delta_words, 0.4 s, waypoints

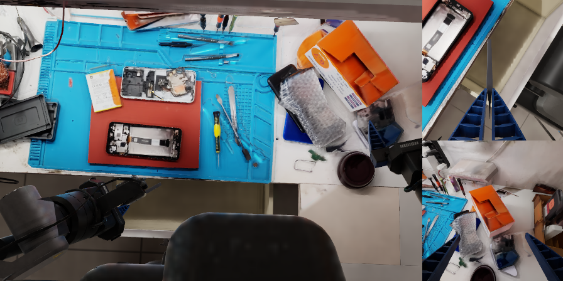R 342 894 186, -17 60 79, 98 -1 21, 101. L -184 1069 45, 37 91 20, 50 -1 -87, 7. Camera 1120, 0 99 17, 100 0 0

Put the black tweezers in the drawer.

L right 18 down 92 near 4 tipnear 2 cw 15 tipleft 9 close 7
